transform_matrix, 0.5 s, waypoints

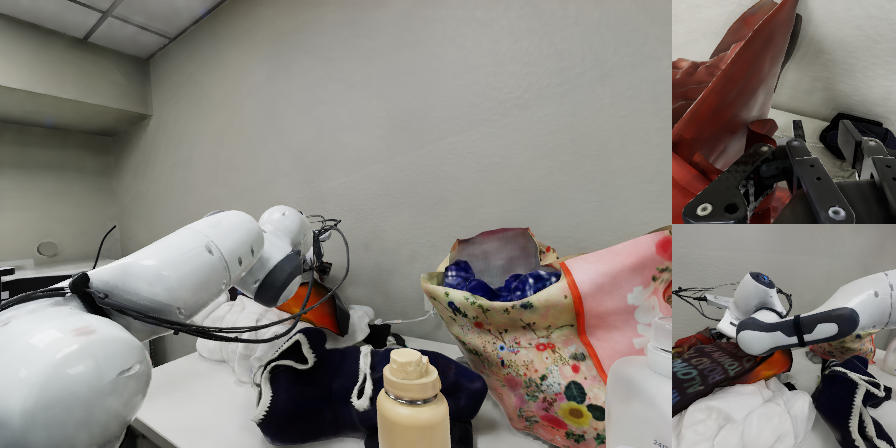R 875 397 218, 68 31 -66, 32 -94 -11, 34. Camera -74 -425 437, 79 61 -2, 61 -79 -6
matrix: 0.659 0.324 0.679 0.875 0.140 -0.939 0.313 0.397 0.739 -0.111 -0.665 0.218; gripper: 0.034

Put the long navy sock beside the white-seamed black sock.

matrix: 0.847 0.293 0.444 0.757 0.228 -0.954 0.196 0.318 0.481 -0.065 -0.874 0.334; gripper: 0.035
